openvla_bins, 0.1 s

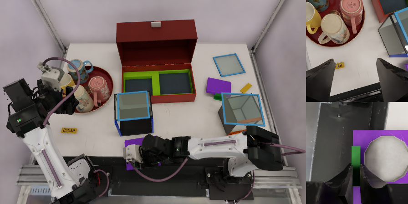R -51 258 874, -71 43 55, -14 -86 49, 12. L -317 -11 785, 23 -41 88, 96 23 -15, 70. Camera 981, -1 -49 -87

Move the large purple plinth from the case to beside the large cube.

129 130 137 128 131 127 0 128 128 128 128 128 128 205
